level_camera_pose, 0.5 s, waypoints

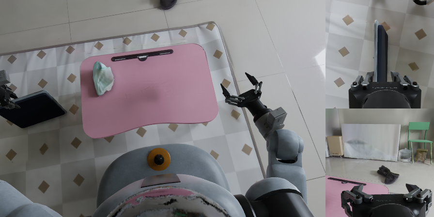R 260 820 383, -41 25 88, 90 -3 43, 102. L -643 1015 354, -1 100 3, 36 4 -93, 43. Camera 1015, 0 95 31, 100 0 0
R565705346459525588590497543102 L339754338499600503536504407043

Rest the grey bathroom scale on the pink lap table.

L339757338499600503536504407044
